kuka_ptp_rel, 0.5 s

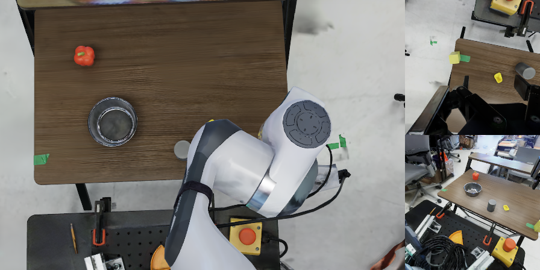R joints -5 1 -22 -131 3 132 -43, 458 -227 235, 0 4 -100, -25 97 3, 74. Camera 341 -95 1308, 14 0 -99, 0 -100 0

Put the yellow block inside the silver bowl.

PTP_REL {A1 -2.83, A2 9.29, A3 0.45, A4 3.39, A5 3.83, A6 5.26, A7 -8.63}
GRIP(69.0)
